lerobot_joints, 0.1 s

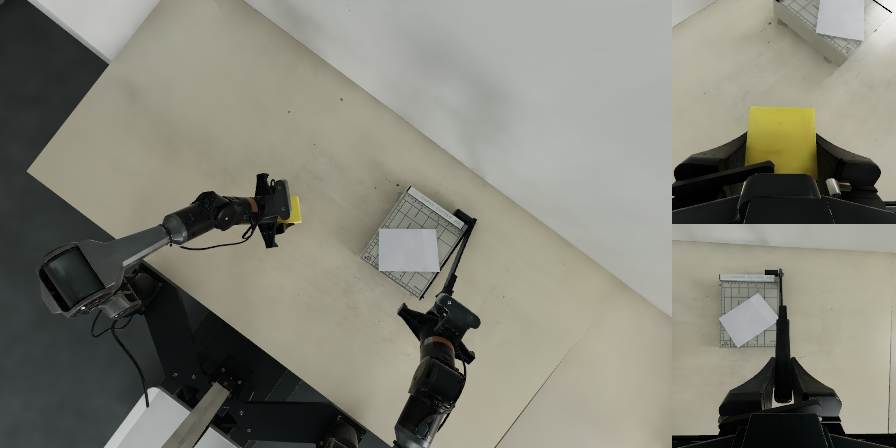R joints 5 89 -71 -1 55 5, 366 -270 169, 36 0 -93, 1 -100 1, 18. L joints -20 102 -54 -35 24 57, 358 123 53, 34 -36 -87, -72 -70 1, 57. Camera 366 -17 1040, 4 3 -100, 59 -81 0
{"right_j1.pos": 5.4, "right_j2.pos": 88.9, "right_j3.pos": -71.0, "right_j4.pos": -1.0, "right_j5.pos": 54.9, "right_j6.pos": 4.6, "right_grip.pos": 18, "left_j1.pos": -20.5, "left_j2.pos": 102.2, "left_j3.pos": -54.4, "left_j4.pos": -35.5, "left_j5.pos": 24.1, "left_j6.pos": 56.6, "left_grip.pos": 58}

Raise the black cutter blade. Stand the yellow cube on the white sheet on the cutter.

{"right_j1.pos": 5.3, "right_j2.pos": 91.1, "right_j3.pos": -79.8, "right_j4.pos": -1.3, "right_j5.pos": 56.1, "right_j6.pos": 4.7, "right_grip.pos": 12, "left_j1.pos": -21.7, "left_j2.pos": 100.6, "left_j3.pos": -55.7, "left_j4.pos": -32.0, "left_j5.pos": 25.1, "left_j6.pos": 51.8, "left_grip.pos": 49}
